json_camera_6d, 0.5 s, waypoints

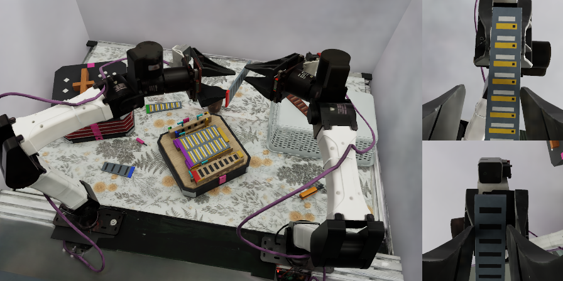R 94 -159 806, -74 -47 49, -1 74 68, 28. L 38 -135 794, 95 -17 25, 4 -75 -66, 50. Camera 988, 1 -57 -82
{"right": {"position": [0.094, -0.159, 0.806], "rotation": [0.677, -0.492, 0.548, -0.013, 0.736, 0.677], "gripper": 0.028}, "left": {"position": [0.038, -0.135, 0.794], "rotation": [-0.297, -0.640, 0.708, 0.041, -0.750, -0.660], "gripper": 0.050}}

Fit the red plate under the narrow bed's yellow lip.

{"right": {"position": [0.094, -0.159, 0.807], "rotation": [0.677, -0.491, 0.548, -0.013, 0.736, 0.676], "gripper": 0.000}, "left": {"position": [0.053, -0.145, 0.791], "rotation": [-0.296, -0.655, 0.696, 0.015, -0.731, -0.682], "gripper": 0.052}}
